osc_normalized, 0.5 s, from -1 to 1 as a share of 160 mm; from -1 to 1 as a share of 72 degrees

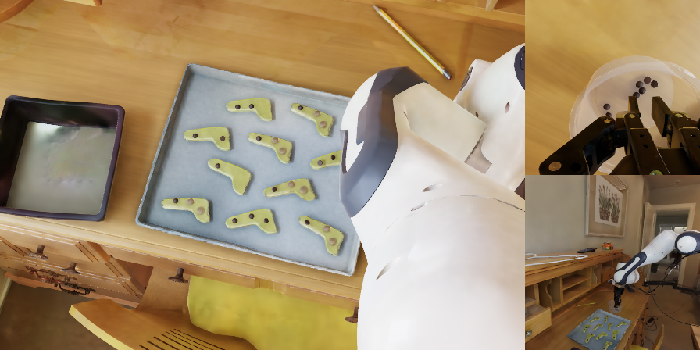R 650 -215 31, 10 7 -99, -48 88 1, 16. Camera 323 -14 843, 36 3 -93, 8 -100 0

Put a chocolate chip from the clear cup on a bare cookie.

[0.002, 0.003, 0.004, 0.000, 0.000, 0.000, 0.61]
